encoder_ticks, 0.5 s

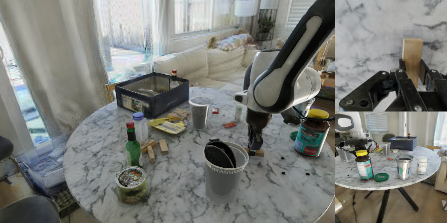R joints -26 13 13 -148 -7 163 -48, 434 -89 31, 1 0 -100, -65 76 -1, 25. Camera 122 503 499, 72 -53 -45, -61 -79 -3
1750,2199,2196,360,1963,3898,1505,25

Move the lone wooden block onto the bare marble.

1762,2229,2182,367,1943,3917,1532,0
